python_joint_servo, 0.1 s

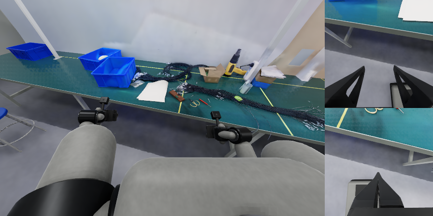R joints 33 24 11 -149 33 74 17, 404 -229 51, 59 -1 -81, 0 -100 1, 0. L joints 16 30 26 -124 15 64 -24, 506 394 75, 67 -1 -74, -3 -100 -1, 71. Torso joints 615. Base. Camera 63 58 601, 69 0 -72, 0 -100 0
right.servo_j([0.581, 0.426, 0.186, -2.608, 0.575, 1.291, 0.291])
right.gripper.move(0.000)
left.servo_j([0.272, 0.532, 0.458, -2.160, 0.265, 1.118, -0.413])
left.gripper.move(0.071)
torso.move(0.615)
base.move(0.000, 0.000, 0.000)

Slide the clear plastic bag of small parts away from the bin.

left.gripper.move(0.072)
base.move(0.010, 0.001, -0.005)
